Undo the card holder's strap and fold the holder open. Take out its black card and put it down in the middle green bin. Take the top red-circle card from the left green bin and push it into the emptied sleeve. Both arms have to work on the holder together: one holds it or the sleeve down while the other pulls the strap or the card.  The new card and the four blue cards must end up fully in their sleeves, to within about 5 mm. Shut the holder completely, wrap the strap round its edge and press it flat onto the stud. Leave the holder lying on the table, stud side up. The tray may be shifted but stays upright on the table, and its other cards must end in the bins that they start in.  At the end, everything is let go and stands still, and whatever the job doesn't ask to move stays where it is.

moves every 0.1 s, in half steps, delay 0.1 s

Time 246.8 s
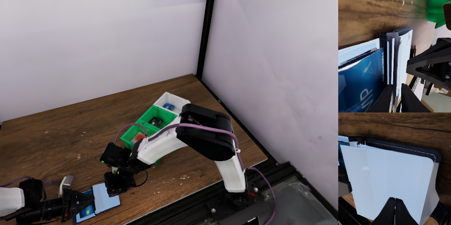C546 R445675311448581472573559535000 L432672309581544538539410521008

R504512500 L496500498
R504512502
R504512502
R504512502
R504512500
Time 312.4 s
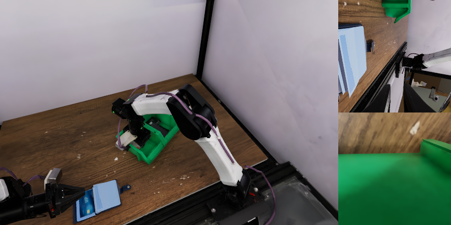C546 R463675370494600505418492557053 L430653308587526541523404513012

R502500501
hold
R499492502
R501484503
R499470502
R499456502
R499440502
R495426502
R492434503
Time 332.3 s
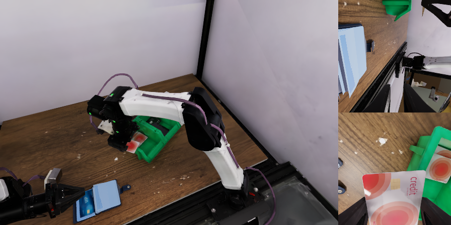C546 R457650349492599509535495593052 L430653308587526541523404513013

R489506465483558499500
R492508464483558499500
R490506463483558499500
R490506463483558499500
R488506462483558499500
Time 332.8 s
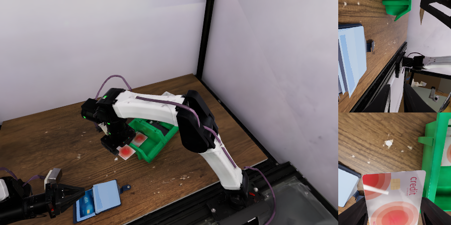C546 R453650345493600503564503576052 L430653308587526541523404513013

R490508463483558499500
R490508463483558499500
R490508463483558499500
R478514445486542498500
R471518433490526498500
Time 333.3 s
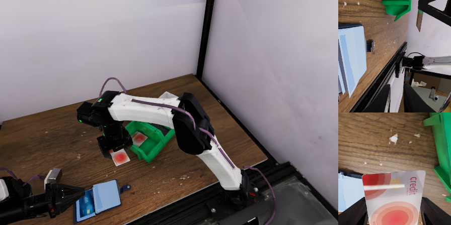C546 R451652340492600497586508551052 L430653308587526541523404513013

R467522425495514498500
R479518443496508498500
R484514458498506499500
R484510471
R482512470
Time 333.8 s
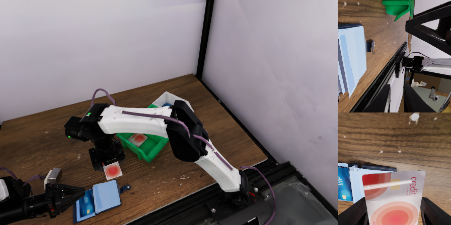C546 R447655329494600495588508546053 L430653308587526541523404513013

R482514470
R483512469
R485510474
R485508478
R485508480
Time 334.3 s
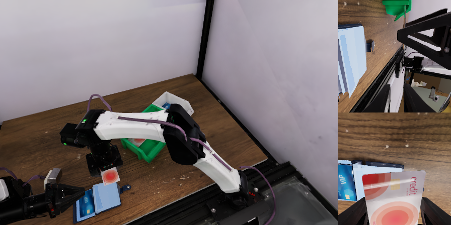C546 R445656324494600494589507545053 L430653308587526541523404513013

R485510480
R486508483
R490504489
R492502492
R493500495
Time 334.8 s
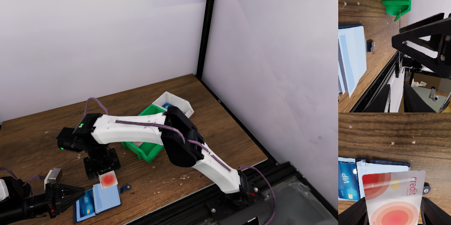C546 R444657322494600494589508545053 L430653308587526541523404513013

R495502496
R495502496
R495502496
R497502497
hold
hold
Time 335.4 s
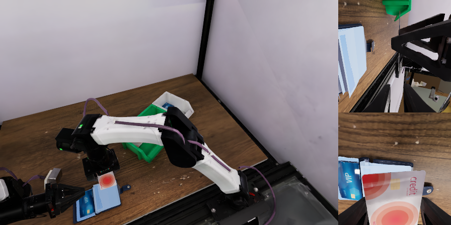C546 R443657322493600495589509545053 L430653308587526541523404513013

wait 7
L519504506501500498500
L534508513504500495500
L539508515504498495500
L536502522507498494500
L524498530509496495500
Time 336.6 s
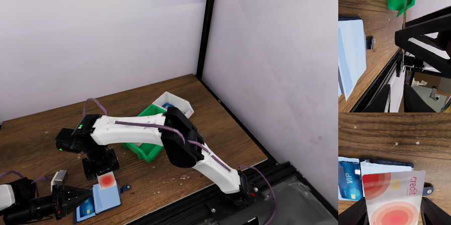C546 R443657322493600495589508545053 L436655308587527541523404514013

L519496530510496493500
L517494527508498492500
L516492524507498494500
L516490524508500497500
L514490517508500497500
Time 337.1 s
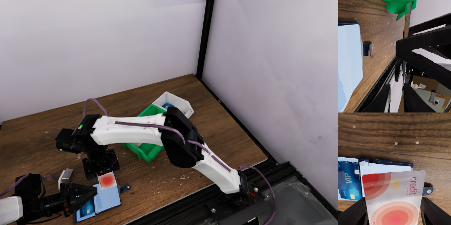C546 R443658322493600495589508545053 L439657311587525542521403514013

L512490516508500497500
L511492514507500499500
L510492511509500500500
L507494510508500501500
L503494508508500501500
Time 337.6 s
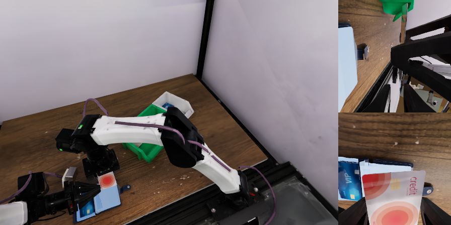C546 R443658322493600495589508545053 L441656312587523543519403514013

L501494507507500503500
L503496503505500502500
L504498502
hold
hold
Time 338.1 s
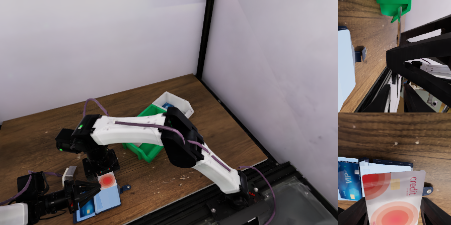C546 R443658322493600495589508545053 L442656313587522543519403512013

hold
hold
hold
L500502500499500502488
L500502500500500500488
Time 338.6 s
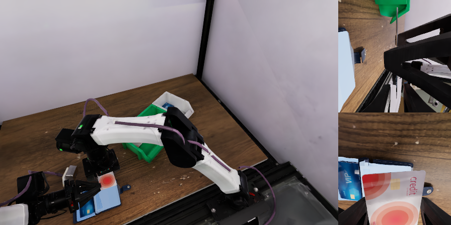C546 R443658322493600495589508545053 L442655313587523544520403511006

L500500500500500500495
hold
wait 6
L500500500500502500514
L500500500500502500508
L500500500500502500507
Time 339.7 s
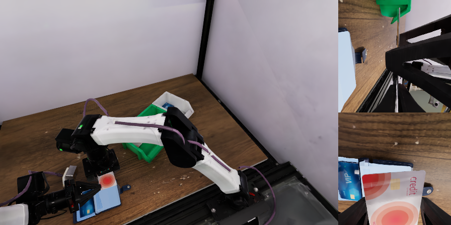C546 R443658322493600495589508545053 L442656313587523544520403512011

hold
hold
L498496504
L498496504
L498496504
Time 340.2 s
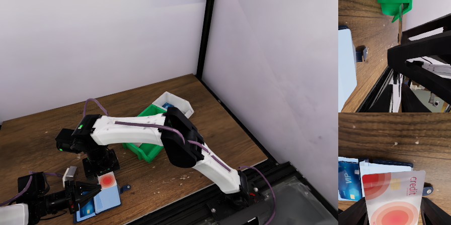C546 R443658322493600495589508545053 L442656313587523543521403511008

hold
L502500501
L505500502
L504500502
L504502502
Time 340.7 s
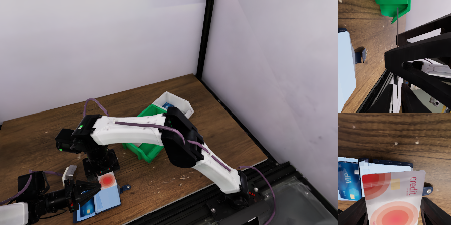C546 R443658322493600495589508545053 L442655313587523543521403510008

L503504499
L503504499
L503504499
L503504497
L502504496
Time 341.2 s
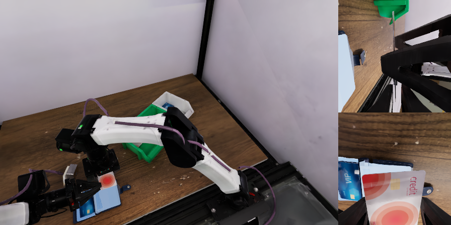C546 R443658322493600495589508545053 L442655314587523543521403509008

L502504495
L502504495
L502504496
hold
hold
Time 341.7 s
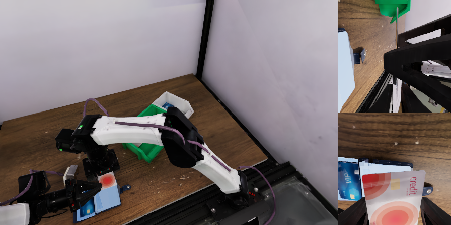C546 R443658322493600495589508545053 L442656314587523543520403511008

hold
L498502499500498500493
L498502499500498500493
hold
hold
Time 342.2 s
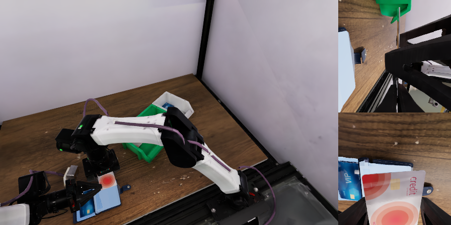C546 R443658322493600495589508545053 L442656313587523543520403511000

hold
hold
hold
hold
hold
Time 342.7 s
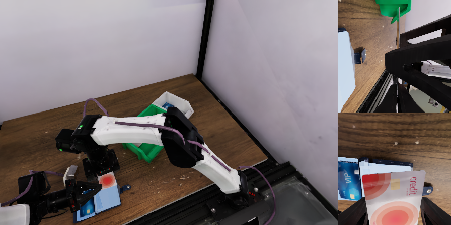C546 R443658322493600495589508545053 L442656313587523544520403511000

hold
R500500500500500500516
R500500500500500500516
R500500500500500500511
hold
hold
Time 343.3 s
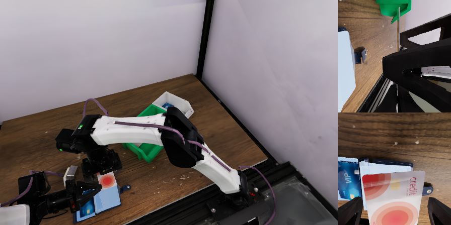C546 R443658322494600495589508545068 L442656313587523544520403511000

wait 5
R507480499498500504500
R512462497498500505500
R533464490490500518500
R546458481485498535500
R550460476482498547495 L478500481497502507500
R550462476481498548495 L446506468493498516500
R545474487485498530495 L439514471490492522500
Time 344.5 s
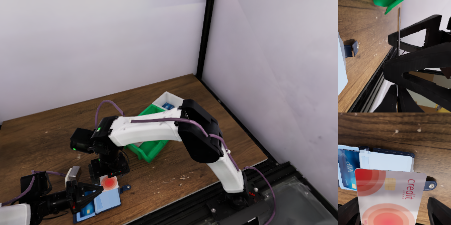C546 R446656318471595488584532544064 L443653311590519539517402509000

R559506491484500517495 L428522451486492527500
R558534488482500512495 L428526429482496527500
R515522485485498524495 L462520427483508519500
R474508484485500539495 L474514425486514518500
R445496491486502546495 L483510434487516514500
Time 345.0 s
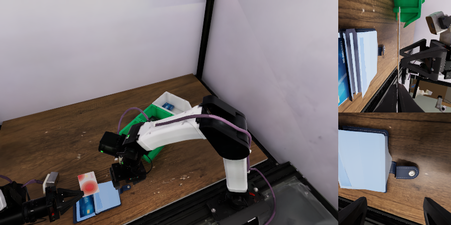C546 R459665316470593479584536540056 L428657305582534546529406517000

R442500492486502546495 L478510445490514513500
R448496495489502541495 L480508456492512509500
R448490495492502534495 L489512465493512506500
R451490496495500526495 L494514473495512502500
R458494497496500518495 L496516479496510500500
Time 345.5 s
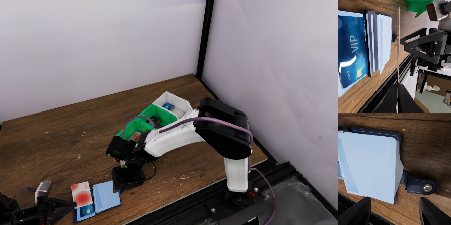C546 R454669314454586475578552536048 L424659299582540542535408518000

R467504495496500514495 L496516483496508498500
R475510493496500509495 L495512487498506499500
R475508493496500509495 L496512489498506499500
R477508492497498507495 L496512489
R480506491497498507495 L496510489
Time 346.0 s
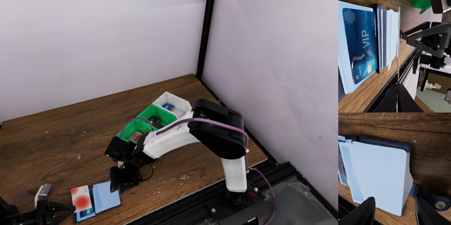C546 R451671315452584475577554535039 L423662298583539541535408518000

R484504493497498507495 L497506492
R486500492499498506495 L496504494
R488496493499498506495 L498502495
R489496491498498505495 L498502495
R491496492498498505495 L498500495
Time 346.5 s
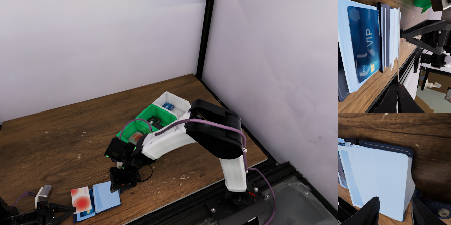C546 R450672315451584475576555534031 L423663297583539540535408518000

R491496492498498504495 L500500496
R491496492498498504495 L500498496
R492498492498498504495 L502498495
R495498496498498504495 L502496495
R496496498499498502495 L503496497
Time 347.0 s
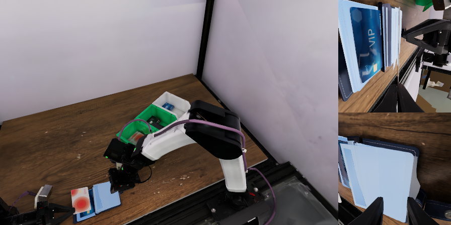C546 R449672314450583474575556535022 L423664297583540539536408517000

R500498500500500500495 L503498499
R502500501500500500495 L502498501
R502500501500500500495
R502500501500500500495
R502500501500500500495
